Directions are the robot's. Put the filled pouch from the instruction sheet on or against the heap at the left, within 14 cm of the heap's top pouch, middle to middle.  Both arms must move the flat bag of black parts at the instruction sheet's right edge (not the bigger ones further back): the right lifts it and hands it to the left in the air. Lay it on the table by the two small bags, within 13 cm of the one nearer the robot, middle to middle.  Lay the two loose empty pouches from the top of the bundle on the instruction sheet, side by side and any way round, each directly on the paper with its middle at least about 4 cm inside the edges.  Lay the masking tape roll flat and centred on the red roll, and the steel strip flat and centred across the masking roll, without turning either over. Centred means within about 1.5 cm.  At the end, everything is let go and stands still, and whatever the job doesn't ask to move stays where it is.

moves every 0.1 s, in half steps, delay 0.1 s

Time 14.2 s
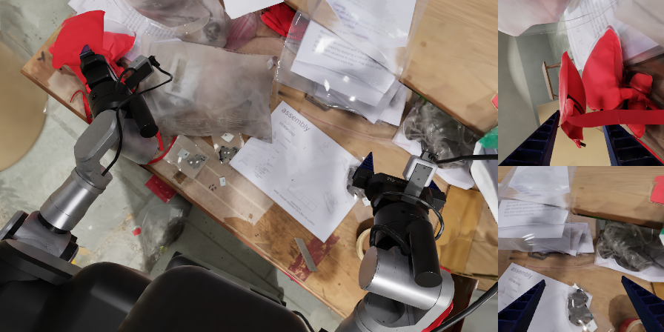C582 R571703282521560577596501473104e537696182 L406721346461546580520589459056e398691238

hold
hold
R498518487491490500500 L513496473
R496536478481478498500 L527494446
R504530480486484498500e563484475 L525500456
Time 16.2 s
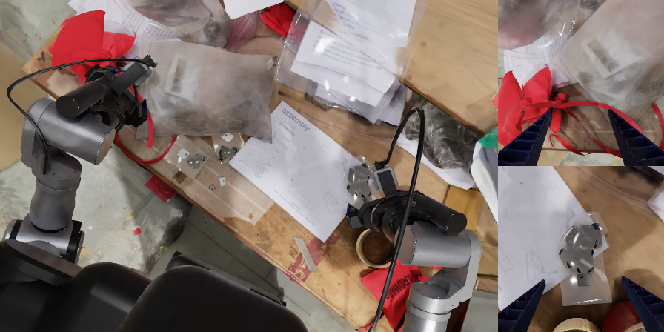C582 R568740266486591540595500532104e565684178 L432715324514581556567534434079e400691240

L532492479479494479500e491488536
L542492472473490491506e482474563
L543496465469490504500
L547496465470492508505
L529500468476494510500e451416585
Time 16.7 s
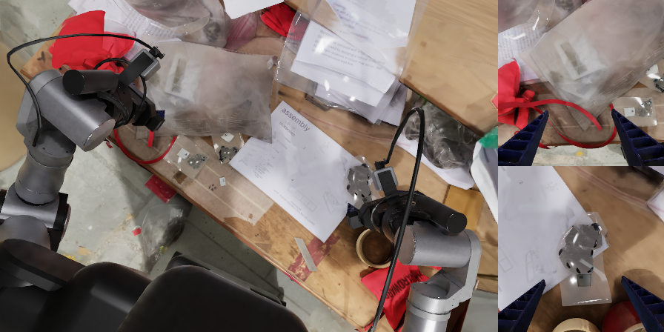C582 R568740266486591540595500532104e565684178 L443713316519591537576510436087e395684253

L523500475480496505500
L513500489488498504500
L512498492490496503500e495466534
L514498488490494503500e495464534
L513498491491496504500
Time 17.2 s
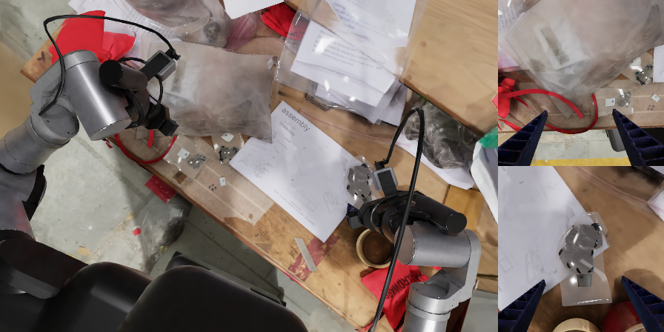C582 R568740266486591540595500532104e565684178 L448713311515596524579504438089e389671266

L512500492492498502500
L510498493494498501500e496472520
L507500492494498501500e491466522
L505498497495498503500
L507500496494498501500
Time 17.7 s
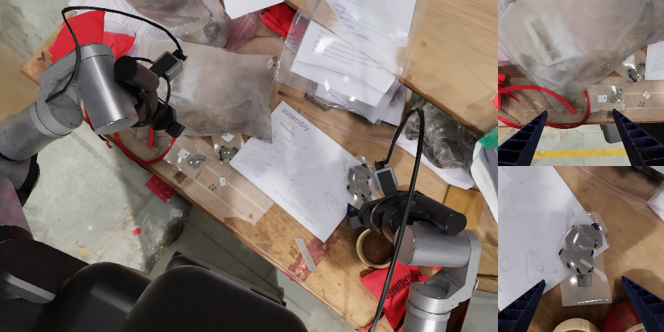C582 R568740266486591540595500532104e565684178 L450713308512598518580501440089e389665271

L509498496494498501500e496470520
L504500496e492472515
L497498504
hold
hold
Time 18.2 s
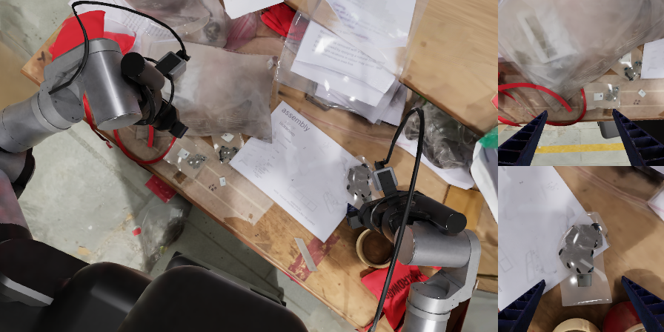C582 R568740266486591540595500532104e565684178 L452713307512598515580499440089e389662274

R500504500
R498508501
R498512501
R498512501
R500512500
R500512500
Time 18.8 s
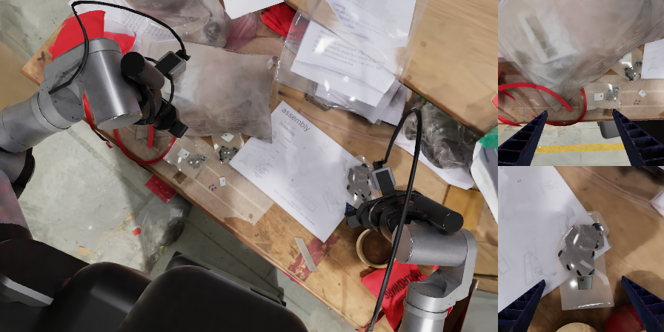C582 R568742266486591540595500532104e564685178 L451713307512598515580499441089e389662274

R498512501
R497512499499502498500
R499508498
R498506501
R499508503
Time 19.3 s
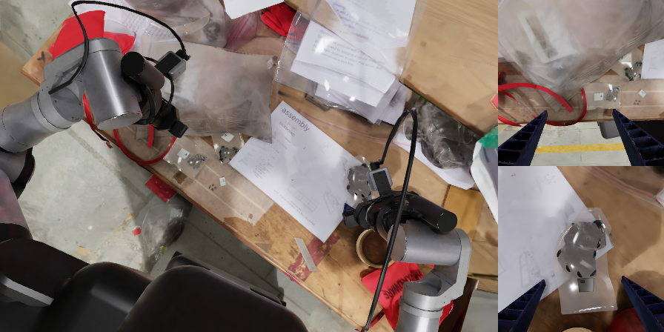C582 R567745266488591540595499531104e563685178 L451713307512598515580499441089e389662274

R499512503
R501508502
R500506500
R501506502
R500508500
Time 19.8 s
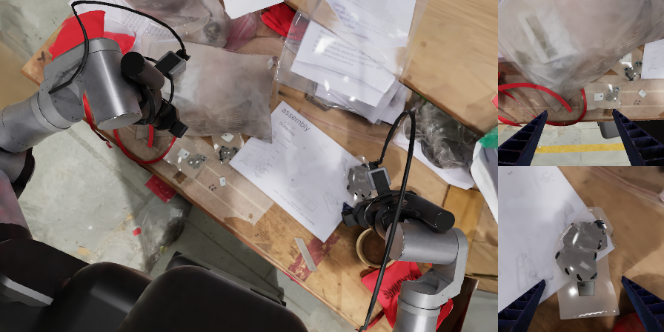C582 R567747266488591540595499531104e563686178 L451713307512598515580499441089e389662274

R500508500
R500508500
R500508500
R501510497
R500500500
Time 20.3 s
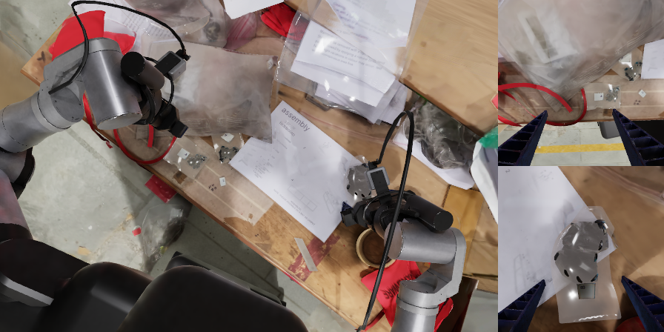C582 R567748267487591540595499531104e562686178 L451713307512598515580499441089e389662274

R500500500
hold
hold
hold
R500498500
R500498500502500499468
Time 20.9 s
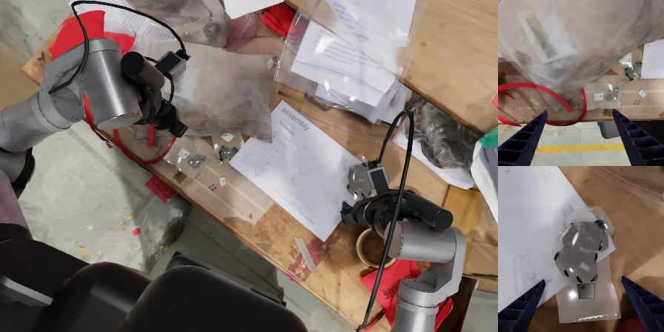C582 R567748267488591540595499531104e562686178 L451713307512598515580499441089e389662274

R500500500502500499468
R500500500500500500480
R502500499500500500487
R502500499500500500487
R500500500500500500487
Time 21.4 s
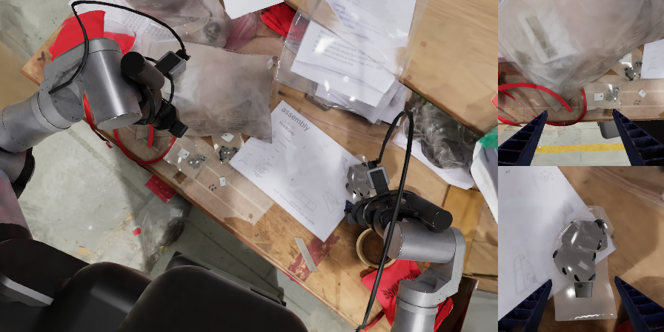C582 R567748267488591541595499531086e562686178 L451713307512598515580499441089e389662274

R500484500
R500470500
R502444504
R503428505
R504450507
R502480508
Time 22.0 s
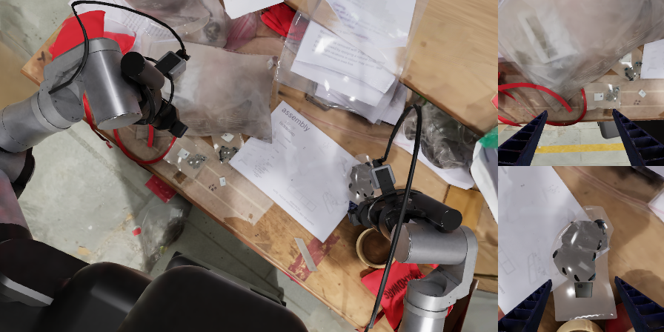C582 R567738266488591540595499531086e565684179 L451713307512598515580499441089e389662274

R501496502
R501496502
R499496503
R501496502
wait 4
R479484508 L528500493494486501505
R458470514 L556502483486474503505
R441466521 L572502479483472502500e570494541
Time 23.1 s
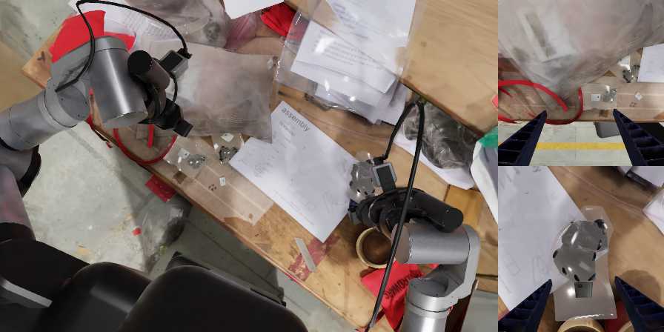C582 R565735268488591540595499530086e565684181 L455713306510599512585498447092e393662276

R440472519 L569502481483470502500e563480540
R437478518500486500490e513490522 L567502482484470504500
R435484517500476500490e523482524 L570502478483472502500
R438492515500474500490 L570502478483472502500
R434494515501472502490 L568502479483470502500
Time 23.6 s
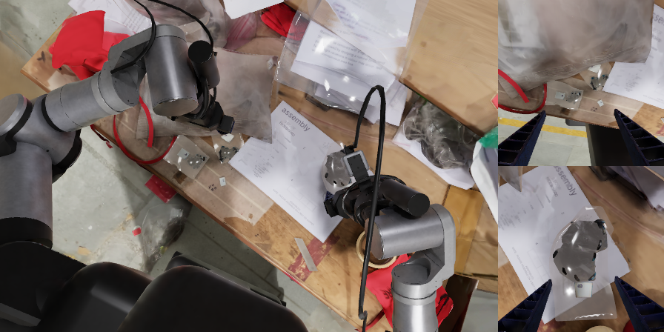C582 R550728272484591539592499540086e566683188 L473714301507600499596493474094e411661284

R434496515500472500490 L567502478481470503505e560482517
R434498515500474500490e509486536 L567504478482470504505e557478516
R434498515498474501490e513482538 L567502482484470504505
R438498515499474498490 L568502479483470502500
R462500510500484500490 L570502478483468502500
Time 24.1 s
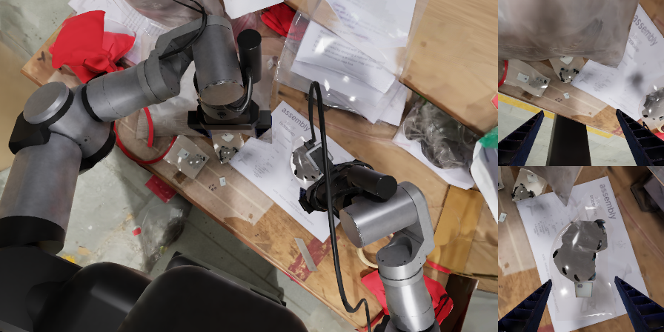C582 R533727276474590534579500561086e567681196 L490714296507599486600494503099e426658288

R487504500 L570502478483470502500e554478504
R502504499e519486502 L568502479483470502500e547472505
Re521482503 L562504485484470504500
L563506478482470500500
R497504499 L556506478484470499500
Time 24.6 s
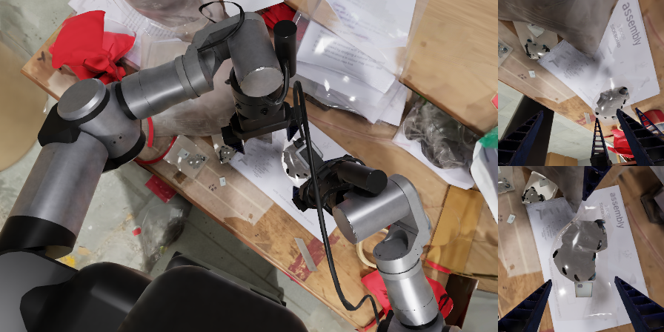C582 R530727277472590533576500565085e569678199 L508715291511596473595498532100e440655287

L534504487491482500500e516488501
L528504488492484497500e502488504
Re519484502 L525506492492480497500
Re519482502 L525508487491482496500
L518506487494490496500
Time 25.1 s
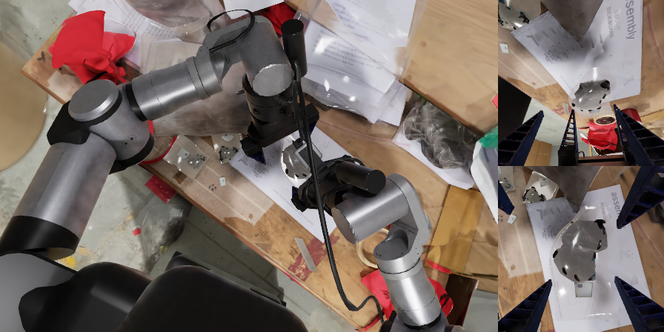C582 R530727277473590533577500564085e570677199 L517716289519593468586500550100e443654287

L514506488494492496500
L516504487494490496500
L514506488495490498500
L513504489496494497500
L511504490496494497500e496498502
